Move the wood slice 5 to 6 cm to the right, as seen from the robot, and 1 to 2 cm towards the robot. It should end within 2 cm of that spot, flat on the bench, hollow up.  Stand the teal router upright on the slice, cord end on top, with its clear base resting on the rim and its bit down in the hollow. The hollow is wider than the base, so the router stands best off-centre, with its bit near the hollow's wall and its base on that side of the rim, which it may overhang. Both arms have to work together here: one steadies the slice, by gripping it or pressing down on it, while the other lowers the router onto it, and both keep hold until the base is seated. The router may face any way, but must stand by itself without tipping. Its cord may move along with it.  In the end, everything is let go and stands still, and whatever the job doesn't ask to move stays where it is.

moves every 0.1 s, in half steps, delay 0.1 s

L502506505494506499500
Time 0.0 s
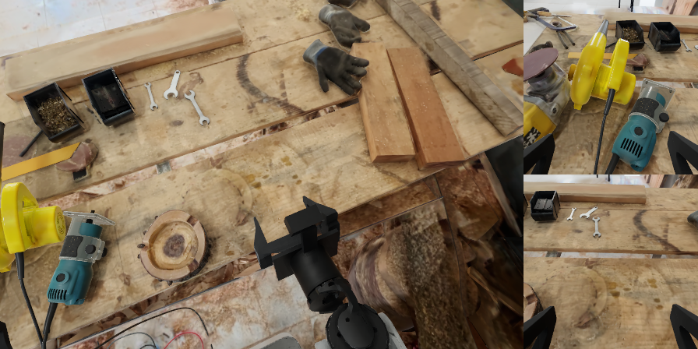C565 R508617289464537585592499540089e563606140 L395618241463536585591498541089e462606098

L503512508486510498500
L504514515478516499500
L505516519475520498500
L504516521473522497500
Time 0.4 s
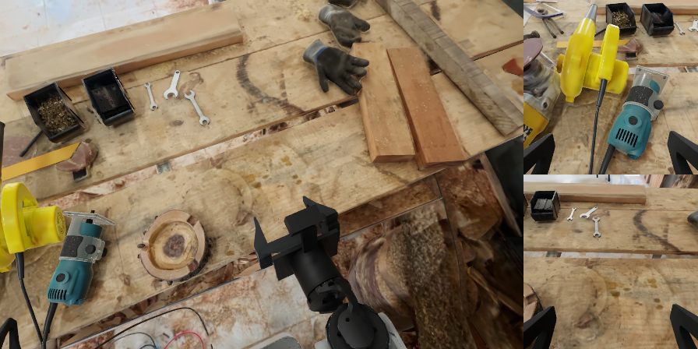C565 R508617289464537585592499540089e564606140 L397621244473548583595501530089e454607099

L502516520472520499500
L504516521472522499500
L506518522472522499500e398506530
L499520523473520502500
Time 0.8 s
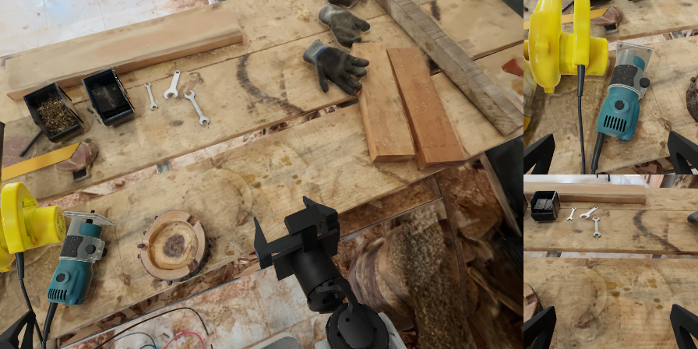C565 R508617289464537585592499540089e564606140 L400625247487565575599503515089e438609104

L499520523472518503500
L502526527472514510500e214418528
L504542526467514516500e194396554
L506558527459512524500e204390582
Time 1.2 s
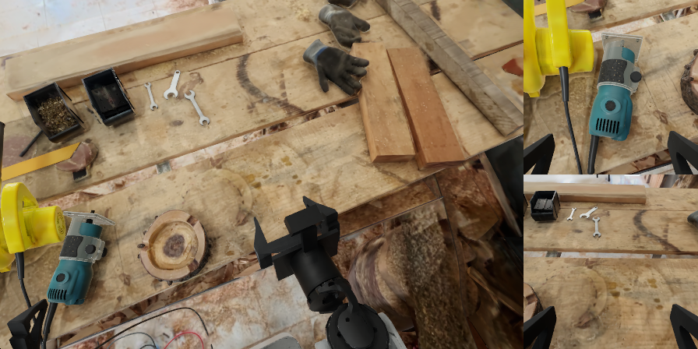C565 R508617289464537585592499540089e564606140 L403627253492570571600504506089e416607109

L496568529458510532500e217386607
L483572523456506536500e242386620
L470564509461502535500e279390606
L459562504463500536500e320406599
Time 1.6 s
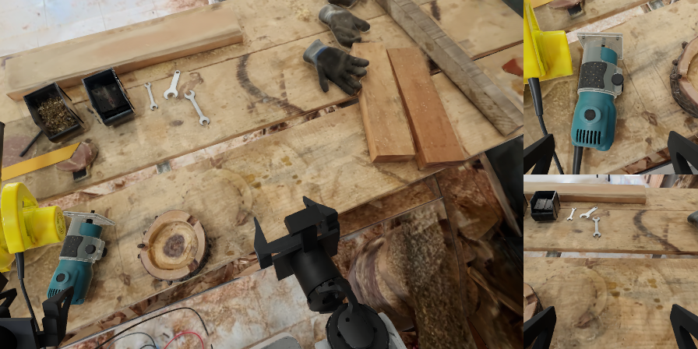C565 R508617289464537585592499540089e564606140 L409631258492576565599510500089e395600117

L456558501465498535500e351416593
L455550503471498531500e383428585
L459540504477498529500e411442577
L464528508483498525500e432454567
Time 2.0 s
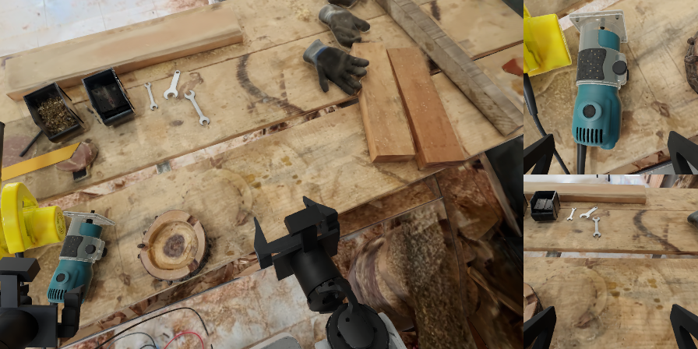C565 R508617289464537585592499540089e564606140 L408638259484582555598521497089e380593127

L470518513488498519500e453466558
L480508517492498514500e471478548
L486498518497498507500
L493496510
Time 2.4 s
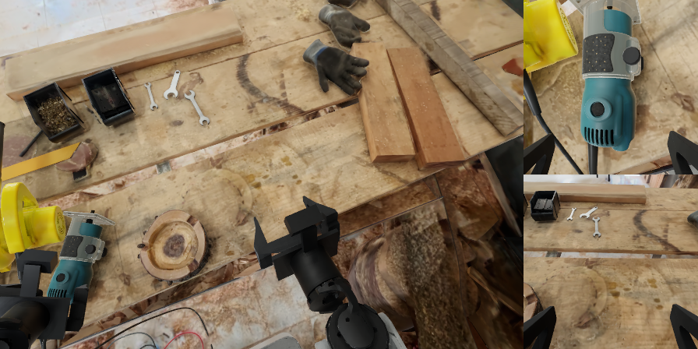C565 R508617289464537585592499540089e564606140 L405642260475584549595531496089e374588135

hold
hold
hold
L497516507
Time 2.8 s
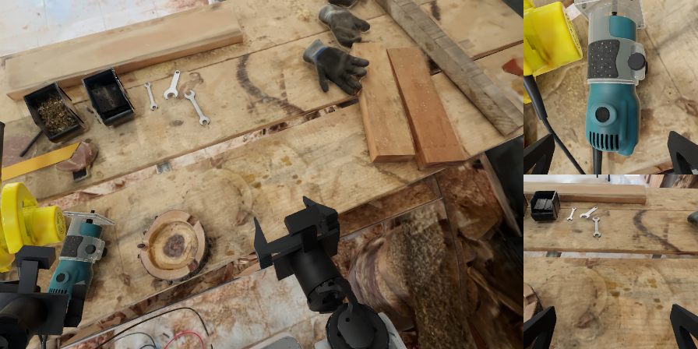C565 R508617289464537585592499540089e564606140 L405642261475583549595531496089e373588137

L494530519
L488546532501500503500
L491548537e490490544
L493530527e483484539
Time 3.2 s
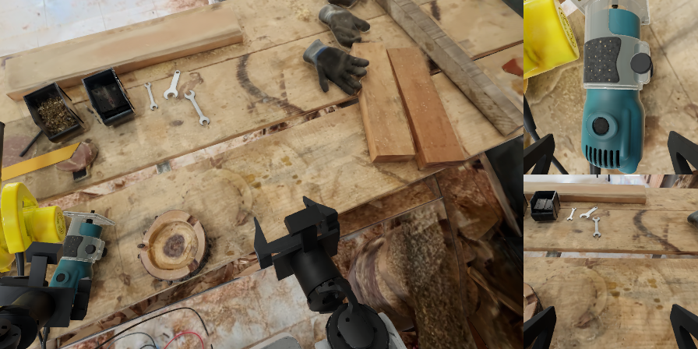C565 R508617289464537585592499540089e564606140 L403651264474583549595532496089e374588140

L487518529
L480514533
L482522527
L496518515e489486526
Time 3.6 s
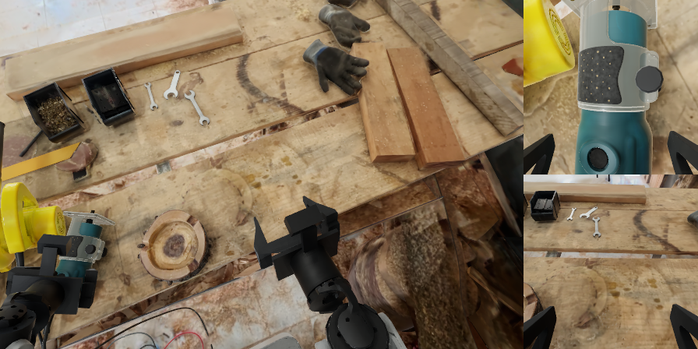C565 R508617289464537585592499540089e564606140 L400655269473583549595532497089e372587145

L504516511e485484526
L495506517
L484502522
L487508516
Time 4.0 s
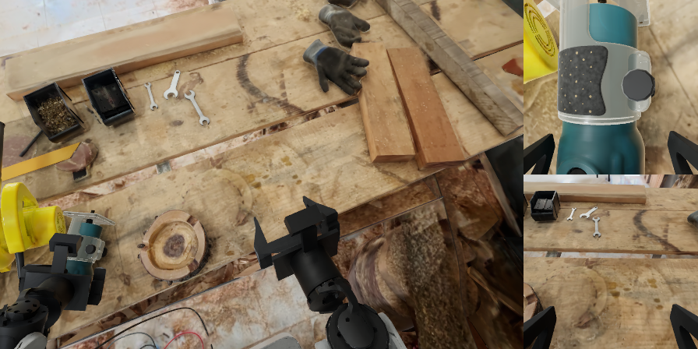C565 R508617289464537585592499540089e564606140 L401659270474584549595532496089e371585149

L495510511e492490518
L499510513e491488522
L496506514
L493498512
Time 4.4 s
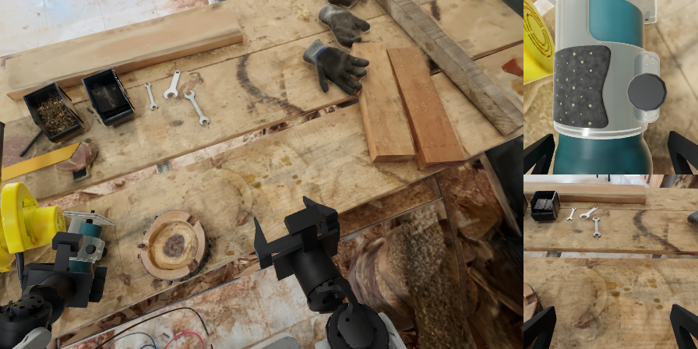C565 R508617289464537585592499540089e564606140 L400662271475584548595531495089e370584151

L494496508
L500496504
L501496503
L502496505
L502498505
L501498503
L501498503
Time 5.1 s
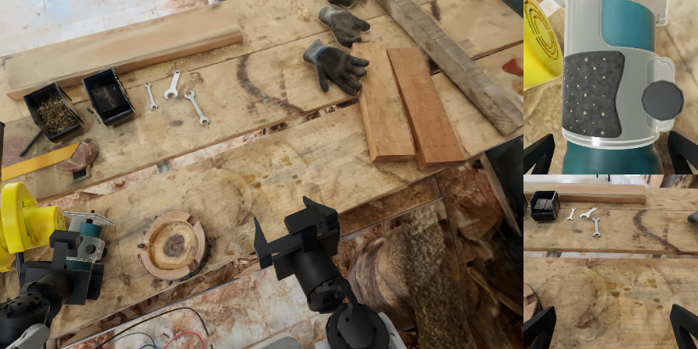C565 R508617289464537585592499540089e564606140 L399662272474583549595532496089e370584152

hold
hold
L500500500500500500460
L500498500500500500460
L500498500500500500460
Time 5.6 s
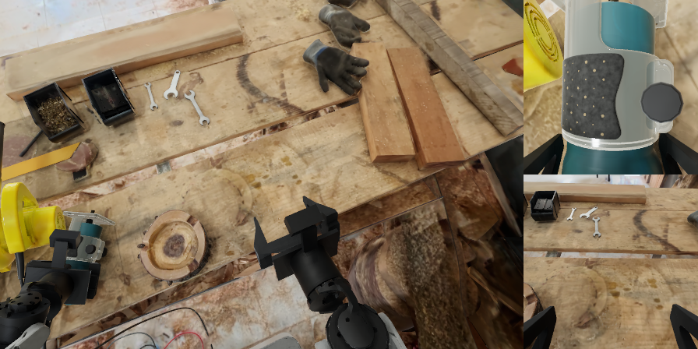C565 R508617289464537585592499540089e564606140 L399662272474584549595532496071e370584152

L500500500500500500460
L500500500500500500460
L500500500500500500460
L502488501500504500490
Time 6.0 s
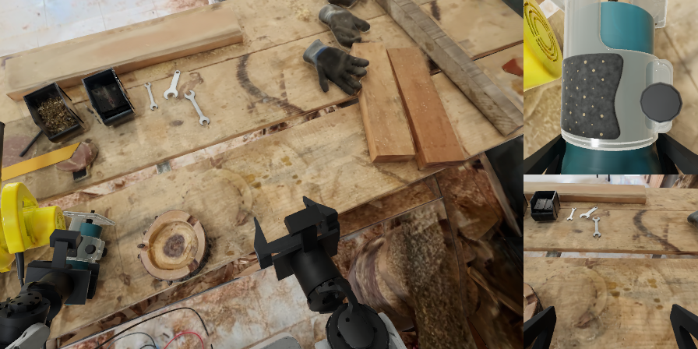C565 R508617289464537585592499540089e564606140 L400662272474584549595532496071e369583151

L504478502502506501490
L512462503504510502490
L512444507507512503490
L522430516514516504490e467462506
L527414529520520504490e464456508
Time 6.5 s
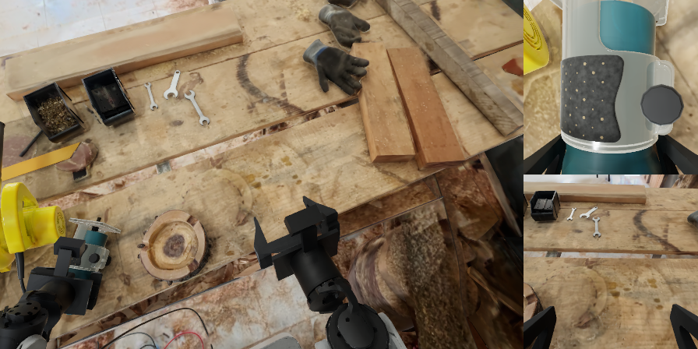C565 R508617289464537585592499540089e564606140 L405662266480586547594530486071e367581150

L533398540526524505490
L533386551532526507490
L537386551534526508490
L545394541530528506490
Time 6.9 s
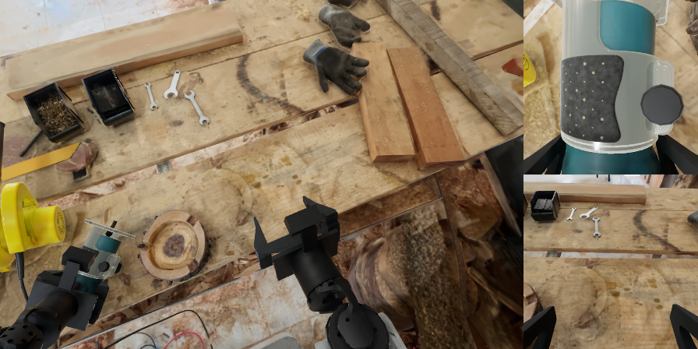C565 R508617289464537585592499540089e564606140 L413652265489582556590532471071e362575149

L528418536524518504490e479470513
L506438537521506502490e486480512
L484446543518498503490
L482446547519496506490
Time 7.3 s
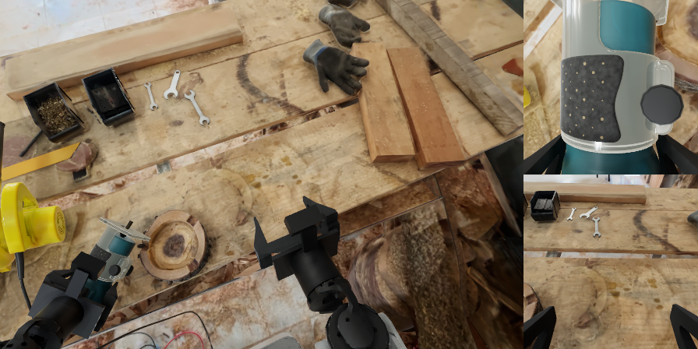C565 R508617289464537585592499540089e564606140 L419649264495581559588532464071e359572150

L485444546518496503490
L490444544518498503490
L496454535514500502490
L499470523510500502490
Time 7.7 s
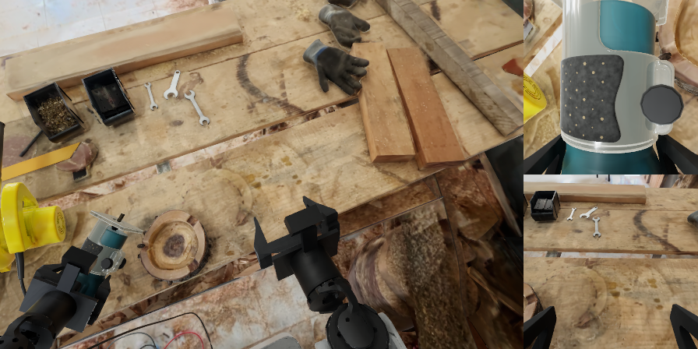C565 R508617289464537585592499540089e564606140 L417643269493576564587536467071e359571150

L499492506
L502504496
L503506497
L501504498
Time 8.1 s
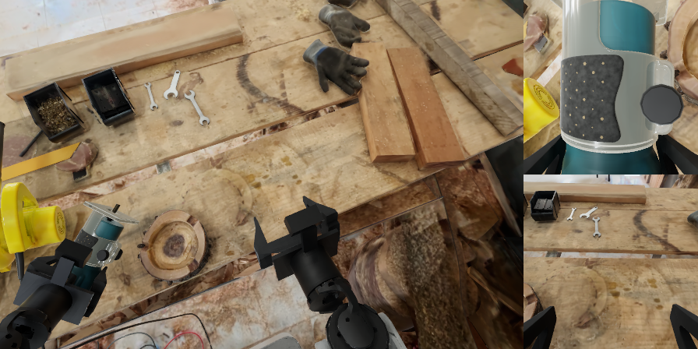C565 R508617289464537585592499540089e564606140 L417641270492575565587537468071e359571151

hold
hold
hold
R524502510500502500500 L520496500502508505490
R548504520500506500500 L539492499505518509490
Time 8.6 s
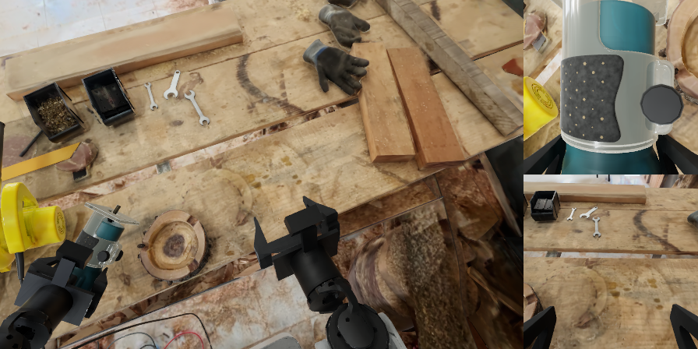C565 R509617290464537586592499539089e564606141 L417642270492575566586539467071e359571151

R568504529500508500500 L557488498504524511490
R566508528500506500500 L565480502507526509490
R564508529500506500500 L557474509511524511490
R564506529500506500500 L552472511510524513490
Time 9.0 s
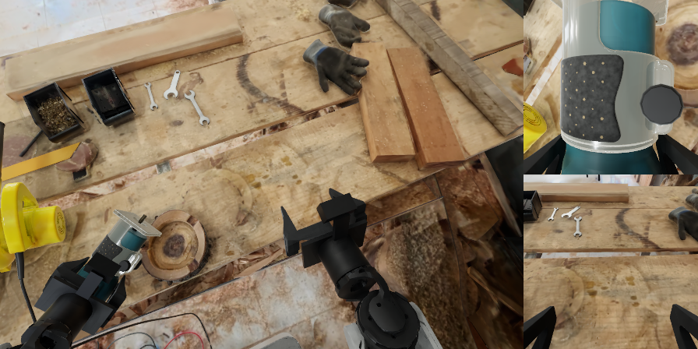C565 R523618295469538587594498534089e567606143 L429642268499573568576545454071e359570154

R563504531500506500500e524502521 L548474510510524513490e496484535
R563504531500506500500 L551474509510524513490
R567504531500506500500 L553474509511524511490
R567504531500506500500 L554472512512524514490
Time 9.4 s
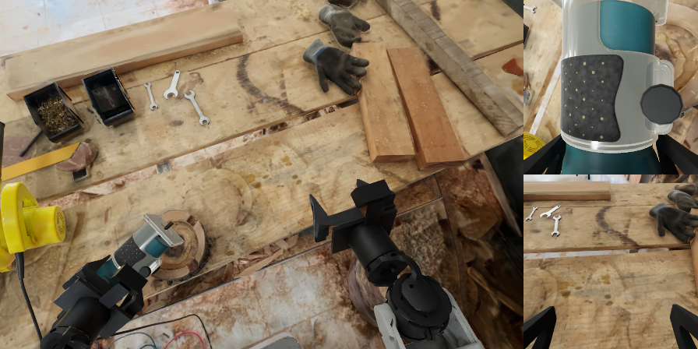C565 R536619301474538589596499529089e570606146 L438640267505570571564552443071e359569160

R563504531500506500500 L552472511512522514490
R563504531502506501500 L553472509510522513490e511506524
R565504532502506501500 L554474510510524513490e513510521
R565504532500506500500 L553478508511522511490
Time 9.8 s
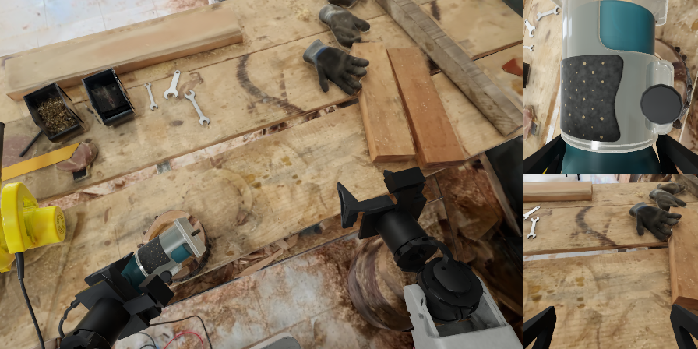C565 R550620307478538590597499524089e573607150 L449637268512568573548560436071e360568165

R565504532499506502500 L557484505511520511490
R566502535499508502500 L561484504510522513490
R565504532500508500500 L561480511511522511490e522518525
R563504531500506500500 L565474521513520510490e530528522
